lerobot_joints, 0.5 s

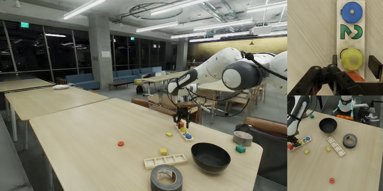R joints -13 47 -15 -76 15 106 7, 617 -250 38, -24 17 -96, 61 79 -1, 54. Camera 189 554 508, 69 -68 -26, -71 -71 -1
{"j1.pos": -12.9, "j2.pos": 47.0, "j3.pos": -14.9, "j4.pos": -75.8, "j5.pos": 14.8, "j6.pos": 105.8, "j7.pos": 6.8, "grip.pos": 64}

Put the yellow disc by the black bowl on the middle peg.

{"j1.pos": -12.8, "j2.pos": 42.7, "j3.pos": -15.5, "j4.pos": -73.8, "j5.pos": 14.0, "j6.pos": 99.1, "j7.pos": 7.8, "grip.pos": 94}
